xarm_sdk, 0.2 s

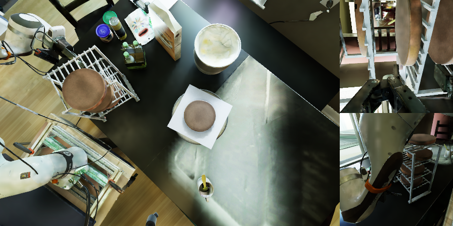R 448 171 210, -14 -98 -15, 2 15 -99, 55. Camera 430 -375 968, 7 9 -99, 54 -84 -4
arm.set_servo_cartesian([448.2, 171.3, 210.1, -98.9, -0.2, 171.7])
arm.set_gripper_position(527)

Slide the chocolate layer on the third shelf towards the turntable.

arm.set_servo_cartesian([444.9, 170.0, 186.3, -99.5, -0.1, 171.3])
